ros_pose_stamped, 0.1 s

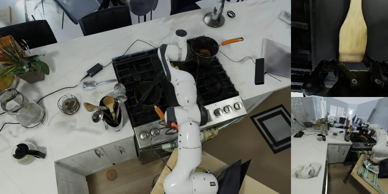R 457 -681 42, 9 -6 -99, 54 84 0, 58. Camera 138 176 1236, 25 -39 -89, -85 -53 0
pose: {position: {x: 0.4575, y: -0.6810, z: 0.0423}, orientation: {x: 0.279, y: 0.959, z: -0.013, w: 0.053}}
gripper: {position: 0.0580}

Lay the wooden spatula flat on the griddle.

pose: {position: {x: 0.4571, y: -0.6795, z: 0.0426}, orientation: {x: 0.277, y: 0.960, z: -0.013, w: 0.050}}
gripper: {position: 0.0239}
